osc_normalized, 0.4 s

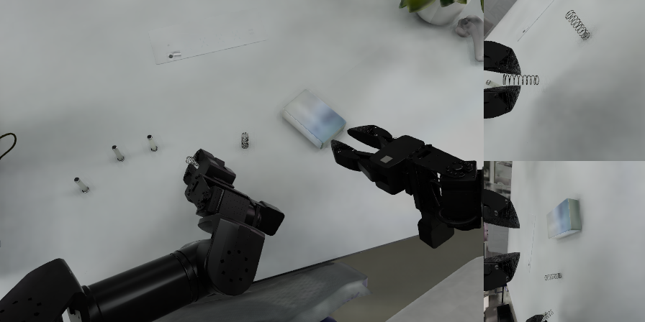R 471 -201 171, 75 24 -62, -31 95 0, 34. L 550 71 59, 69 11 -71, -58 68 -45, 14. Camera 163 79 888, 40 -11 -91, -27 -96 0

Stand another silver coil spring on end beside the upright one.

[0.000, 0.000, 0.000, 0.000, 0.000, 0.000, 0.25, 0.102, -0.252, -0.057, 0.536, -0.044, -0.539, 1.00]
